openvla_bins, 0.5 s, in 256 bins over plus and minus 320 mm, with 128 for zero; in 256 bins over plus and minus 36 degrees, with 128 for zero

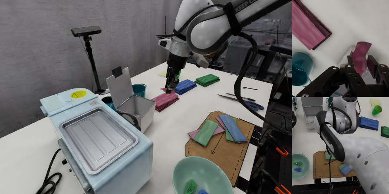R 101 -36 640, -15 78 61, 1 62 -79, 31. Camera 523, 0 -84 -55

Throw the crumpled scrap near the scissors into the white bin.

88 149 135 127 125 131 1
